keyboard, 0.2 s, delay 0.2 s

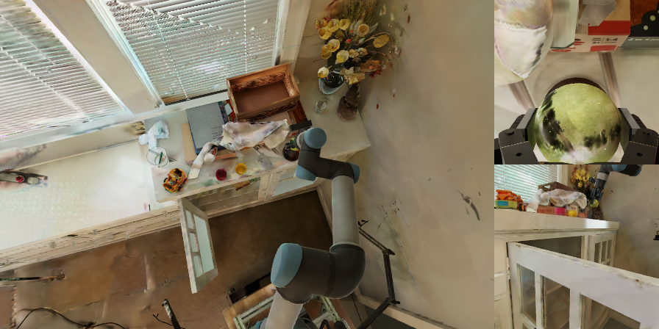R 215 1141 454, -8 95 29, 96 0 27, 58. Camera 1649, -1 96 30, 100 1 0

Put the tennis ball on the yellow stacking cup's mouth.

> a4 r16 s2 x40
